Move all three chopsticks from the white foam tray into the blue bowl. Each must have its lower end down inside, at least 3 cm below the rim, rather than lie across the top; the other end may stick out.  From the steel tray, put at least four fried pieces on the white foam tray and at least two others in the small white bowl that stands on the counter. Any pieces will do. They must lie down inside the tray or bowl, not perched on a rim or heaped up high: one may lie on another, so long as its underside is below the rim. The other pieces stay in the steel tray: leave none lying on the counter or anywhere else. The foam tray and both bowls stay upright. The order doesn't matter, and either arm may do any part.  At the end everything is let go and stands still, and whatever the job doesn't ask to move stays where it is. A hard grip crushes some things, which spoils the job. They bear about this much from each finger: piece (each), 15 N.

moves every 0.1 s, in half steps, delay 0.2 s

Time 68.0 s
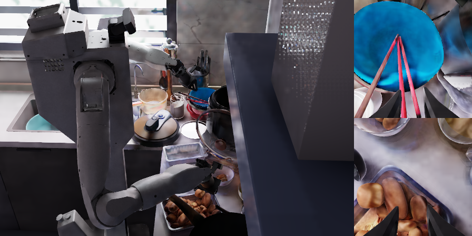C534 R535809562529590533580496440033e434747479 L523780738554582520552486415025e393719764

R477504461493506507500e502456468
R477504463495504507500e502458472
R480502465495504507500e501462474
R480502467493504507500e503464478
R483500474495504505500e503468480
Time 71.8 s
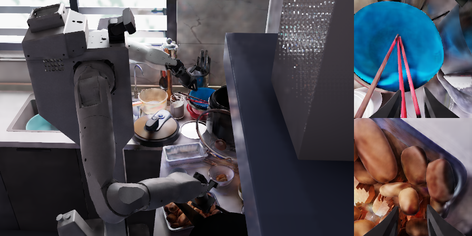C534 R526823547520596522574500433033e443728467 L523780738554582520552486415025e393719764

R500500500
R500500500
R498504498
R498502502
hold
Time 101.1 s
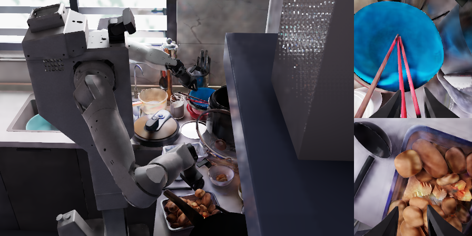C534 R514807565516598509551500414033e463714469 L523780738554582520552486415025e393719764

R502504452499512506500
R501502450499514506500
R505502446497514504500
R503502462500510502500
R501510480
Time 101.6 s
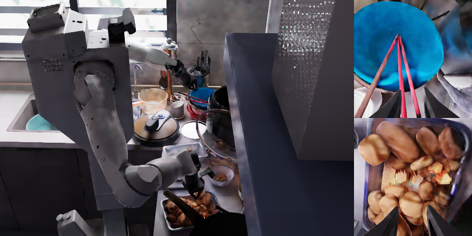C534 R514807552512599505541500409033e458709465 L523780738554582520552486415025e393719764

R499516490
R501518492500504500500
R501516496
R498516498
R498512498
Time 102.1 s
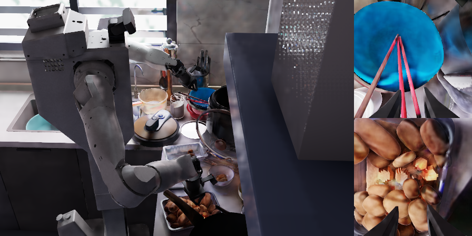C534 R515810547512599504537499407033e456707463 L523780738554582520552486415025e393719764

R501512496
R501514496
R498512498
R498506502
hold
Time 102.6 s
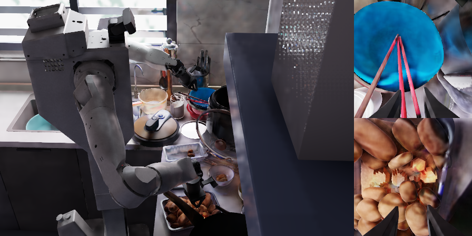C534 R516813546512599504537499407033e456708464 L523780738554582520552486415025e393719764

hold
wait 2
R502506500500498502500
R502512500
R502510502500496500500
R499510504
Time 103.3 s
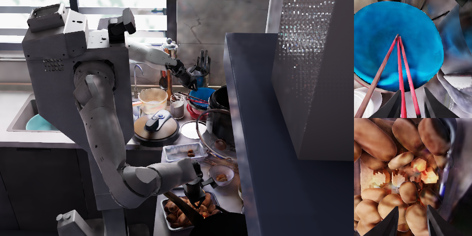C534 R516814546512599504537500407033e456709464 L523780738554582520552486415025e393719764

R498514502500496500500
R498518500
R498514502500496502500
R500514502
R500514502
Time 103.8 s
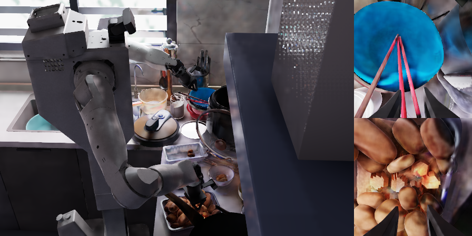C534 R516817546512599505539500408033e457710465 L523780738554582520552486415025e393719764

R498516502
R498514502
R500516502
R500516502
R500516502
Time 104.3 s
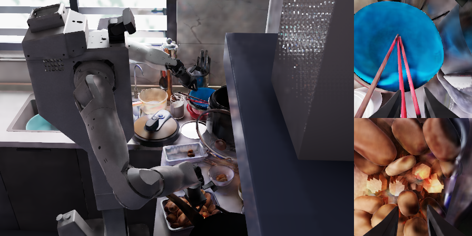C534 R517820547511599505540500408033e458712466 L523780738554582520552486415025e393719764

R498514502
R500514500
R500516500
R498512502
R498506502500500500486
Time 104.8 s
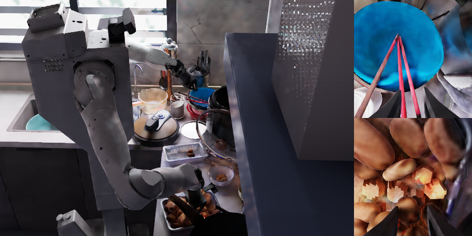C534 R517823547511599505540500408033e459713467 L523780738554582520552486415025e393719764

R500500502500498500486
R498500500500498500494
hold
hold
hold
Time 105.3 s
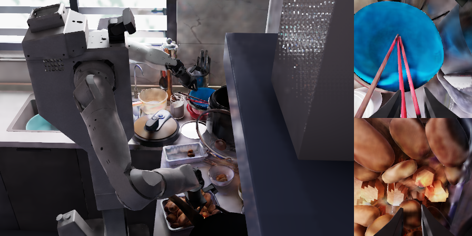C534 R517824547512599505541500409020e459714467 L523780738554582520552486415025e393719764

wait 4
R500502500500500500504
hold
R500500500500500500496
R500500500500500500495
hold
hold
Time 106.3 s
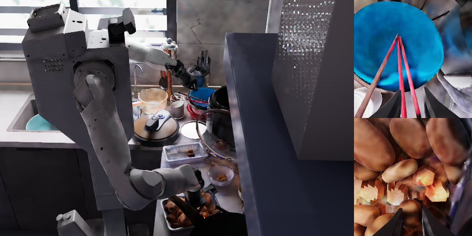C534 R517825547512599505541500409021e459714467 L523780738554582520552486415025e393719764

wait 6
R504490501
R506480499
R506464501
R509448507
R505438541501492496500
R498436574503484494500
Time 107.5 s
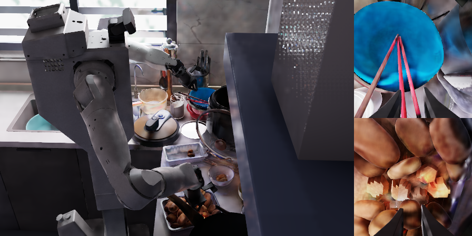C534 R516821548510599505541501409020e460714467 L523780738554582520552486415025e393719764

R490460591505482495500
R489484593507482493500
R489496583505482493500
R491500553503486494500
R488500557503486494500
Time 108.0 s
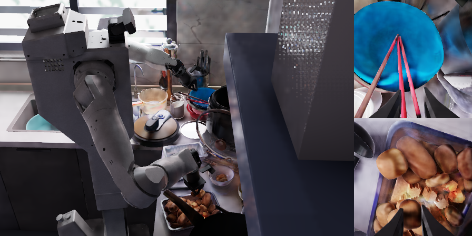C534 R516811564515598509552500415020e464715470 L523780738554582520552486415025e393719764

R489500565503484492500
R488500577503482492500
R488500563503488496500
R488498561503488496500
R489498567503484494500
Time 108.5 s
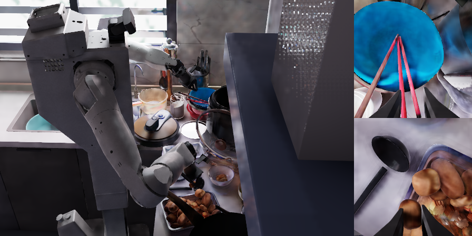C534 R515811579520597513563498422020e469721476 L523780738554582520552486415025e393719764

R488500575503482492500
R490500559503486494500
R490498561503486494500
R491498565503484494500
R490500573503482492500
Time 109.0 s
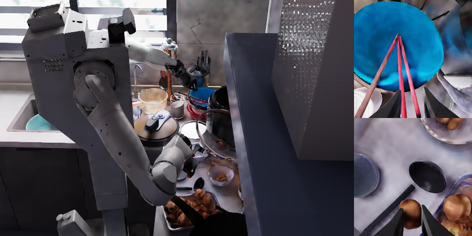C534 R512811594523596518571496430020e476727484 L523780738554582520552486415025e393719764

R492498559503486494500
R492498559503486494500
R493498566503484492500
R492500572503482492500
R490498559503486496500
